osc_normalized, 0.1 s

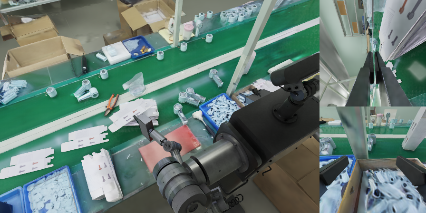R 365 -419 125, 92 0 -39, 0 -100 0, 80. L 523 329 149, 95 21 -22, -22 -4 -98, 2. Camera -120 513 1137, 52 -29 -80, -48 -88 0

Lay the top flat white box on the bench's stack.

[0.000, 0.000, 0.000, 0.000, 0.000, 0.000, -1.00, 0.002, -0.002, 0.010, -0.002, -0.006, 0.022, 1.00]
